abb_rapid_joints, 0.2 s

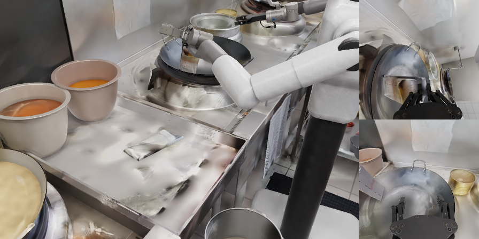R joints 101 102 -127 -98 82 -10 11, 489 -480 346, 95 18 -24, 18 -98 -2, 70. L joints -57 8 54 -65 -120 18 21, 629 -146 356, 59 -75 -29, -11 -43 89, 9. Camera 69 1132 875, 34 -75 -56, -91 -42 0
T_ROB_R: MoveAbsJ [101.3,102.4,-126.7,-97.8,82.1,-9.8,10.9], vmax, fine, tool0;
T_ROB_R: g_MoveTo 70.0;
T_ROB_L: MoveAbsJ [-57.4,7.8,54.3,-65.2,-120.1,18.2,21.4], vmax, fine, tool0;
T_ROB_L: g_MoveTo 9.1;

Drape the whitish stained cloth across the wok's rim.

T_ROB_R: g_MoveTo 70.6;
T_ROB_L: MoveAbsJ [-53.9,11.7,53.6,-68.7,-120.9,17.5,21.0], vmax, fine, tool0;
T_ROB_L: g_MoveTo 0.0;
